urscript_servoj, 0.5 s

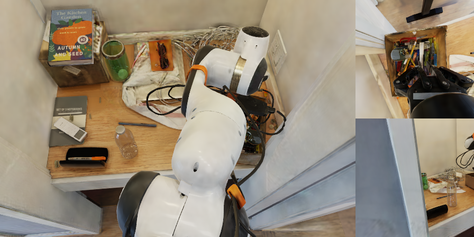R joints -21 57 -3 -57 -1 102 -9, 658 -289 114, -24 4 -97, 22 98 -2, 24. Camera 235 -110 943, 46 1 -89, 1 -100 0
servoj([-0.3629, 0.9976, -0.0537, -0.9904, -0.0261, 1.7737, -0.1606])
rq_move(184)

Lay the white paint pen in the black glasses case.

servoj([-0.3708, 1.0331, -0.0509, -0.9345, -0.0218, 1.7458, -0.1827])
rq_move(185)
